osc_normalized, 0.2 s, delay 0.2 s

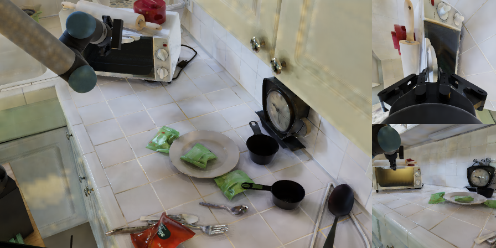R 603 78 198, 71 40 -58, -51 -27 -81, 30. Camera -287 -983 903, 60 50 -62, 63 -78 -1

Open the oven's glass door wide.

[-0.001, -0.002, -0.005, 0.000, 0.000, 0.000, 0.29]
